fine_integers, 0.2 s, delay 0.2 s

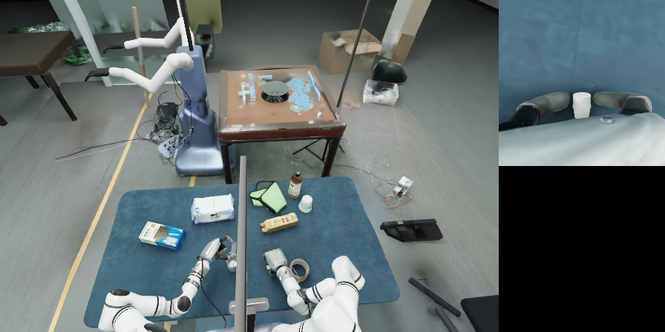R 330 -123 10, -7 32 -94, 98 22 0, 27, tips -3 100 121, -12 126 142, -19 82 91, -37 86 78, -52 84 64. L 372 38 159, 3 -91 -42, 97 12 -20, 46, tips -32 88 126, -30 126 156, -7 82 92, 3 93 75, 22 92 73. Camera -80 -18 1246, 66 -4 -75, -9 -100 -2
32957,-12281,1021,-17931,-22304,-3016,2657,-282,9979,12129,-1196,12623,14207,-1877,8187,9074,-3742,8595,7797,-5152,8361,6383,37166,3752,15878,13434,17256,-10831,4609,-3210,8800,12561,-3050,12632,15641,-727,8236,9211,272,9294,7500,2160,9246,7272

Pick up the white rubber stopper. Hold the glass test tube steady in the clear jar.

33015,-12236,752,-17863,-22367,-3018,622,-199,10230,11696,-1199,12283,14085,-1877,8187,9074,-3742,8595,7797,-5152,8361,6383,37334,3550,15827,13418,17224,-10758,531,-2967,9491,11358,-2574,11298,15172,-727,8236,9211,272,9295,7499,2160,9246,7272
